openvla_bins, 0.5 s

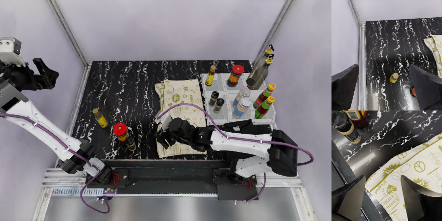R -16 113 868, -69 -9 72, 54 -72 43, 61. L -420 -130 638, 10 -66 74, 100 7 -7, 86. Camera 951, -1 -51 -86

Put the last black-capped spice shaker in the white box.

89 139 130 126 119 105 181 128 128 128 128 128 128 255
